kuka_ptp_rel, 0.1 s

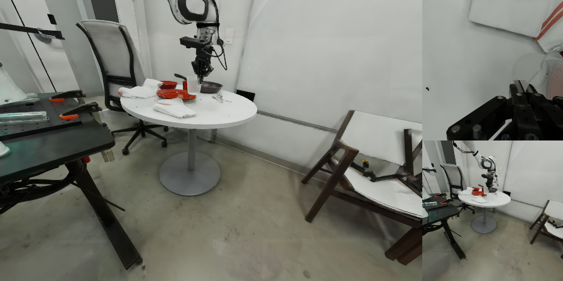R joints -10 38 -10 -95 14 130 -31, 642 -196 146, -1 11 -99, -6 99 11, 4. Camera 93 -708 257, 69 50 -52, 63 -77 11

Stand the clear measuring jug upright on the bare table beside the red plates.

PTP_REL {A1 -0.49, A2 1.90, A3 0.15, A4 1.91, A5 0.13, A6 0.02, A7 -0.21}
GRIP(0.1)
